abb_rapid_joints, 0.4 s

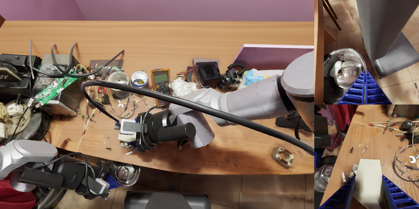R joints -72 -19 115 -78 -23 3 -47, 243 125 34, -3 70 -71, 100 3 -1, 57. L joints -35 56 -104 -80 -14 -24 73, 69 168 -27, -23 -67 -70, -93 38 -5, 4. Camera 133 4 703, 32 4 -95, 3 -100 -3
T_ROB_R: MoveAbsJ [-72.4,-19.1,114.9,-77.6,-22.5,2.7,-46.9], vmax, fine, tool0;
T_ROB_R: g_MoveTo 56.5;
T_ROB_L: MoveAbsJ [-34.9,56.1,-104.4,-79.5,-14.2,-24.4,73.0], vmax, fine, tool0;
T_ROB_L: g_MoveTo 4.3;

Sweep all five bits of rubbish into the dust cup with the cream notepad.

T_ROB_R: MoveAbsJ [-69.7,-19.2,113.2,-82.9,-19.4,8.8,-48.2], vmax, fine, tool0;
T_ROB_R: g_MoveTo 45.6;
T_ROB_L: g_MoveTo 0.0;
